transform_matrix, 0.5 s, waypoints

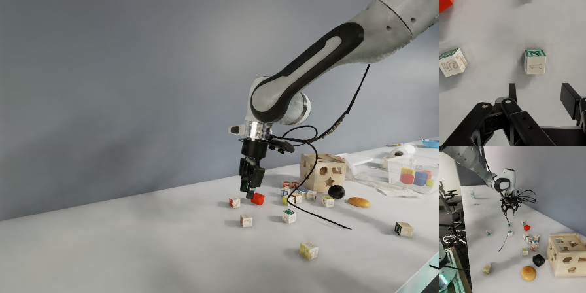R 549 105 107, 5 16 -99, -87 49 3, 53. Camera 142 590 372, 73 -66 -19, -67 -74 1
matrix: -0.485 -0.873 0.053 0.549 -0.858 0.487 0.160 0.105 -0.165 0.033 -0.986 0.107; gripper: 0.053

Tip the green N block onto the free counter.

matrix: -0.383 -0.875 0.295 0.524 -0.694 0.483 0.534 0.083 -0.610 -0.001 -0.793 0.079; gripper: 0.054
